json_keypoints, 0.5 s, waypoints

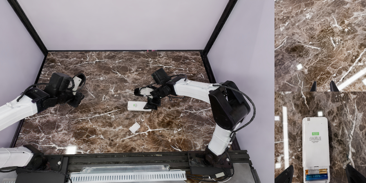R 301 -107 59, 6 54 -84, 100 -8 2, 78. L 294 226 136, 50 -29 -81, -50 -87 0, 21. Camera -114 -30 838, 52 -3 -85, -3 -100 2
{"right": {"points": [292.9, -171.5, 159.9, 252.1, -102.8, 57.9, 349.3, -110.9, 60.3]}, "left": {"points": [233.7, 261.0, 233.6, 283.9, 208.8, 135.8, 304.2, 244.1, 135.9]}}

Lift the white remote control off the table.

{"right": {"points": [291.7, -169.1, 154.3, 246.3, -98.4, 55.6, 344.3, -103.6, 55.6]}, "left": {"points": [233.7, 261.1, 233.8, 284.2, 209.1, 136.0, 304.2, 243.8, 136.1]}}
